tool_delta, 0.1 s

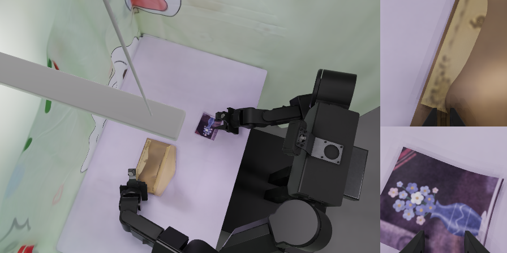R 117 1319 355, -71 70 4, 5 -1 100, 32. L -213 1310 110, -3 83 55, 100 1 3, 10. Camera 1334, 0 97 25, 100 0 0

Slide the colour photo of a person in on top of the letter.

R505464508504499499499 L498505505498499500499
